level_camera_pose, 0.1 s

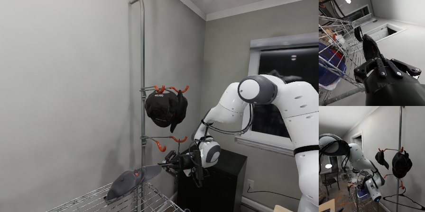R 15 403 685, -89 -11 -45, -9 -92 39, 8. Camera 537, 0 16 99, 100 -2 0
R504601421411489455491408539008

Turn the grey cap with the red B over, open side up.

R503601422411489456470440574001
